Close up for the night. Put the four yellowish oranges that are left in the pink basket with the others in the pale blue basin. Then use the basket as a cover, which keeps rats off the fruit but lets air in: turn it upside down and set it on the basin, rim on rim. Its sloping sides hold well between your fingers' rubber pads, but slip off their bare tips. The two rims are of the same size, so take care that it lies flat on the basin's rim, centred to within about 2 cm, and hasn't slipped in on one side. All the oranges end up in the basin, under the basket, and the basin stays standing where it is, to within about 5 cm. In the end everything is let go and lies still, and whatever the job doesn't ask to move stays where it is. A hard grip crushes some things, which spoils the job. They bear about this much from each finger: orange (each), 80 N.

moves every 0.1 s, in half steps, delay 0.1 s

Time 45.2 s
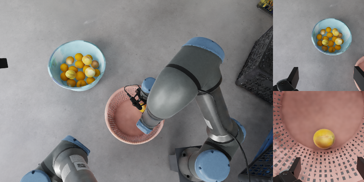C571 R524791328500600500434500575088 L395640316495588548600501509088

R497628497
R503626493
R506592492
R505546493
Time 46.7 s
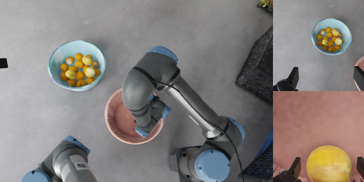C571 R524827327500600500434500575088 L395640316495588548600501509088

hold
hold
R500500500500500500460
R500500500500500500460
R500500500500500500460
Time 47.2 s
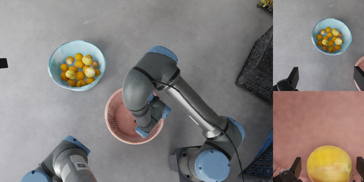C571 R524827327500600500434500575079 L395640316495588548600501509088

R500500500500500500460
R500500500500500500460
R500500500500500500460
R500500500500500500460
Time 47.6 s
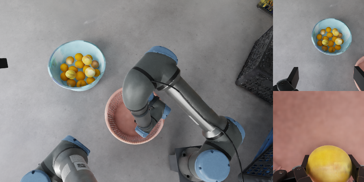C571 R524827327500600500434500575063 L395640316495588548600501509088

R500500500500500500460
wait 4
R500484500
R500468500
R500430500
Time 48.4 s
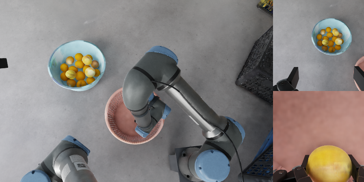C571 R524826327500600500434500575063 L395640316495588548600501509088

R499404502
R499386502
R497386501
R494388504
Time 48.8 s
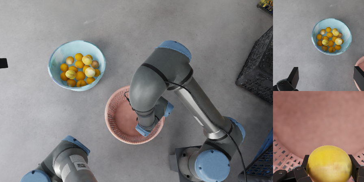C571 R524809327500600500434500575063 L395640316495588548600501509088

R488388508
R476392516
R470394520
R456400527
